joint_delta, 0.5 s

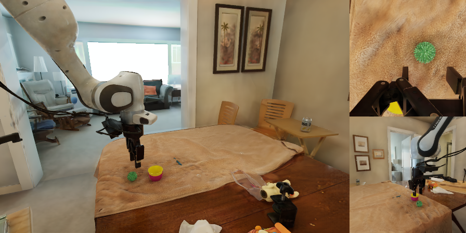R joints 18 8 -6 -139 3 146 19, 478 106 88, -2 2 -100, 16 99 1, 58. Camera 202 -455 441, 63 73 -27, 75 -66 -1

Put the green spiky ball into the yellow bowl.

R514483501469477525545499
